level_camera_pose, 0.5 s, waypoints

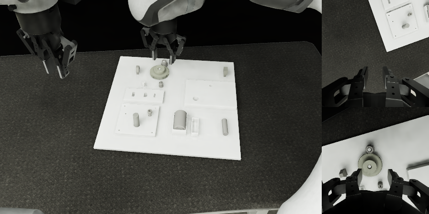R -1 625 780, -1 100 2, 93 2 -38, 47. L -229 449 528, 0 100 0, 90 0 -44, 27. Camera 706, -1 74 67, 100 1 0
R500656445499600502593502462047 L443612382500600500590500456027

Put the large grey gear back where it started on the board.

R497662446500600499591500457047 L443612382500600501590500456027
